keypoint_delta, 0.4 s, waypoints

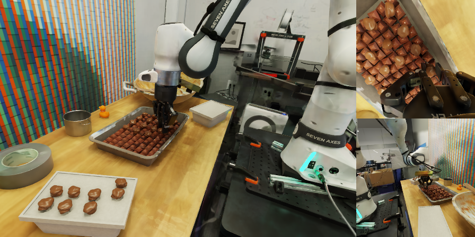R -19 348 624, 1 100 -1, 57 -1 -82, 23. Camera 417, 5 44 90, 99 -11 0

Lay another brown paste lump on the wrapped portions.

R499529498497499503498500504
